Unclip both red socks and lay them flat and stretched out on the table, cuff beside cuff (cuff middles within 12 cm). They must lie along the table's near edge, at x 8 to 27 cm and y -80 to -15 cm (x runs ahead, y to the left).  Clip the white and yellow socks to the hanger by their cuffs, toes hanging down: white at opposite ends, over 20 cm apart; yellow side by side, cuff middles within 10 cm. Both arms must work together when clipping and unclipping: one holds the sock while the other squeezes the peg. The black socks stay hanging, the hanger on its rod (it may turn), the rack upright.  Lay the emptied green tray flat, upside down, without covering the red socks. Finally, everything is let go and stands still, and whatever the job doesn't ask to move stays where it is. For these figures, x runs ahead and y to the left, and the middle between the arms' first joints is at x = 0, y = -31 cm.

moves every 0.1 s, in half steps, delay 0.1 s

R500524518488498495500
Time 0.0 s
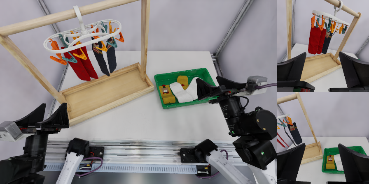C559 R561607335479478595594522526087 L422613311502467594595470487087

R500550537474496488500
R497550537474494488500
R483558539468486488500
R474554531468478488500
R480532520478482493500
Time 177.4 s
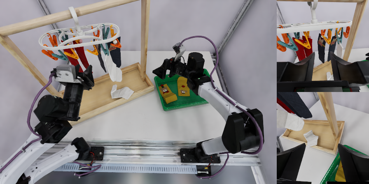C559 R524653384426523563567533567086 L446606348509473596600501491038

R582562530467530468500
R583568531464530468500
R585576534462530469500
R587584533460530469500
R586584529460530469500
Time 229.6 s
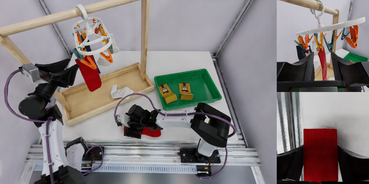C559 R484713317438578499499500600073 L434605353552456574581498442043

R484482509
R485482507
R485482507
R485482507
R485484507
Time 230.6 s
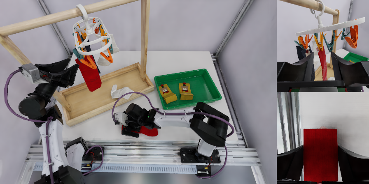C559 R481711318437578500500500600073 L434605353552456574581498442043

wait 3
R497506500
R494512500
R494512500500500500514
R494504502500500503514
R491496505502500506512
R491492505502500506500
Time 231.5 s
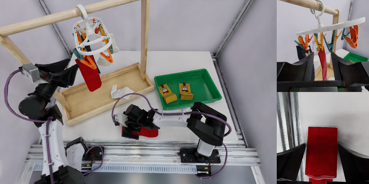C559 R481713317439579499500501600086 L434605353552456574581498442043

R491492505502500506500
R491494505
R502468509
R512444511
R535428520501502507500
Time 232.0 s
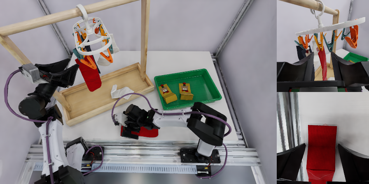C559 R481713318438579500500500600086 L434605353552456574581498442043

R554414525502504511500
R573418532503506516500
R590444525499504514500
R592478508495500507500
R587484506495500507500
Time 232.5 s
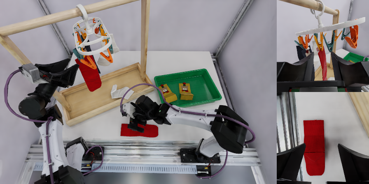C559 R490698325431572507508497600086 L434605353552456574581498442043

R582478509496500511500
R556460512503504521500 L498498507498504501500
R527448516508506530500 L497496515497510503500
R485440513513506536500 L496492522497514503500
R456434517515510542500 L500484518498518507500
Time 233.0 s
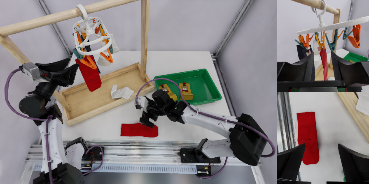C559 R500691331423562515515495599086 L432607356552458574581495441043

R440428523518512545500 L505474509502520509500
R436422527521516548500 L511468501505522512500
R434416531524520548500 L513466499508524512500
R436416537525522550500 L510470502505524512500
R438418538524524548500 L509478498504518510500
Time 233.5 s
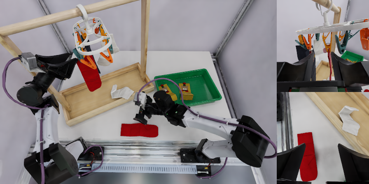C559 R490679335412541526523490597086 L431606362559460571575494434043

R440424541522526550500 L511480488504514510500
R443426541521526548500 L514480480505510509500
R445420543522526550500 L511482480505506509500
R446414544525528550500 L508484485502504506500
R444404546525528553500 L507486486502504506500
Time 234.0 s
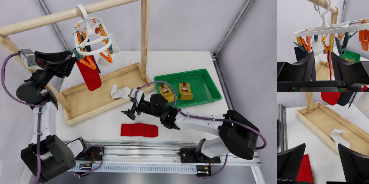C559 R476668341409512540539486591086 L431605363563461567571496430043

R443390547527528556500 L505486488502504506500
R443376547530528559500 L505490490
R447372546530528562500 L503496495
R450376543528528560500
R455380542527528559500
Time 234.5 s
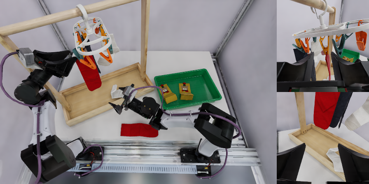C559 R464657347415485550552486584086 L432604361565462565570498429043

R459384541527528556500
R462388538529528554500
R465394536526528551500
R480420526520524538500
R487430525515520529500
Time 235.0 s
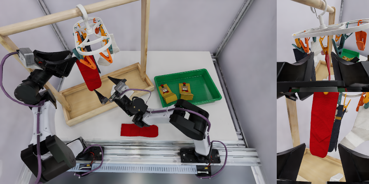C559 R451639354433451556567494574086 L432604361565462565570498429043

R493438522513516524500
R488442523511514519500
R490464519508512512500
R492478515504510505500
R492482515503508500500
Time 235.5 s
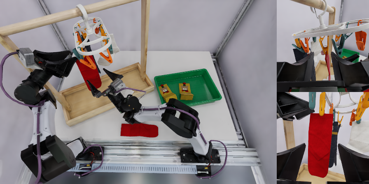C559 R449629357443440556571499570086 L432604361565462565570498429043

R491482514502506499500
R488484513502504496500
R486494515499504493500
R486500517499504490500
R485502519498504489500
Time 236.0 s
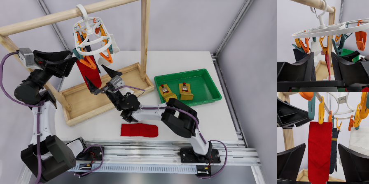C559 R449623358447436556572501570086 L432604361565462565570498429043

R486506517498504489500
R488510516496504490500
R491514514498504491500
R491516514498504491500
R492514512498504491500
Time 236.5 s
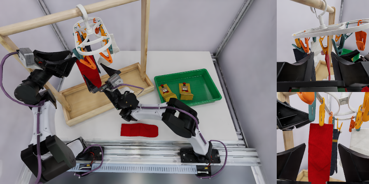C559 R448622358446437556572500570086 L432604361565462565570498429043

R492514512498504491500
R495510510499504493500
R495508507500504494500
R498506504
hold
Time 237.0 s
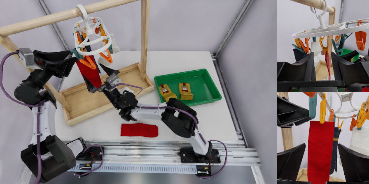C559 R446624359444439557572498569086 L432604361565462565570498429043

hold
R503496500
R503496500
R503496500
R503496500
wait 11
L508500506
L513500512
L519500518
L522500523
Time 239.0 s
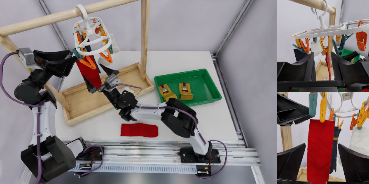C559 R446624360444440557573497568086 L433604362565461566570498429043

R494490505502502509500 L521500524
R486484512506504516500 L519496525
R479480518508504522500 L518492524501500502500
R473492521507506520500 L521490524
R473504524503504513500 L521492524
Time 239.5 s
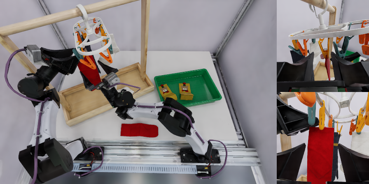C559 R444619361452432555574502568086 L437604365565461565570497429043

R476502524504504510500 L521498530
R478500524502504506500 L519500531
R478500524 L519500534
R476508524 L514500525
R473516524496502493500 L507500518
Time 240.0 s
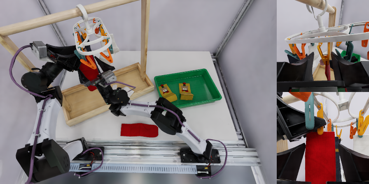C559 R442616365459427554575507566086 L440603369565461565570497428043

R472526522496500490500 L502500511
R473532518495500488494 L504500510
R476534513495500488494 L504500507
R477534510495500488489 L505500506
R478530506495500488489 L505500506
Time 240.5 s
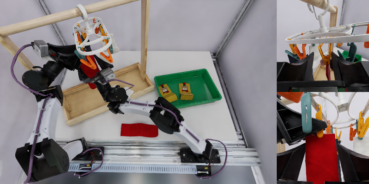C559 R441615367460426554575507565080 L440603370564461566571497429043

R478530506495498488489 L505498503
R481528506496498490489 L503498500
R481528506496498490494
R483526504498498491494 L503498497
R484522503496500493494 L502498496
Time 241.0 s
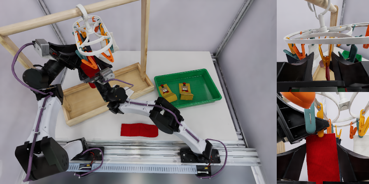C559 R440616368459427555575507565076 L441604371565462566570497429043

R489518502498500494504 L502498496
R493510498 L505498493501502502494
R499500496 L506496492501502502494
R506488492 L509496489501502502489
R513476491504500507500 L511496488501502502490
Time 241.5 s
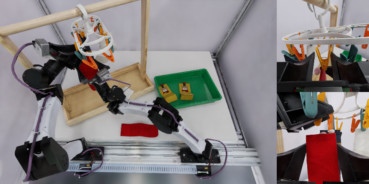C559 R437622369454432557576504565076 L441603371565462566570497429036

R513474491505500509500 L509496486500502500489
R515474493504500507500 L508496485500500500491
R515476493504500507500 L507496486500500500489
R512478492504500507500 L508496485500500500489
R510482494 L505498490500500500489
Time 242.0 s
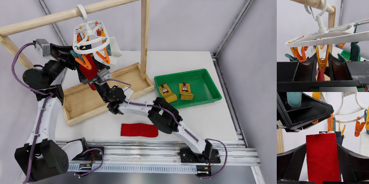C559 R437621369456430557576505565076 L443602369566462564569498428020

R507484496 L502500493499498498490
R506488498 L500502497499498498491
R503490500 L500502497499498498494
R502492499 L499500496499498498494
R503492500 L499500496499498498504
